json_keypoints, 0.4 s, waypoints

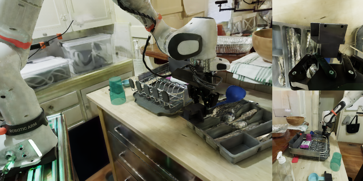R 626 -155 76, 0 -2 -100, -9 100 -2, 46. Camera 177 -650 486, 31 85 -43, 92 -39 -10
{"arm": {"points": [625.9, -152.5, 196.1, 629.5, -188.3, 76.9, 623.3, -122.4, 75.3]}}

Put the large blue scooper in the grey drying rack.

{"arm": {"points": [620.2, -140.9, 291.3, 630.9, -152.7, 171.7, 623.9, -128.2, 171.4]}}
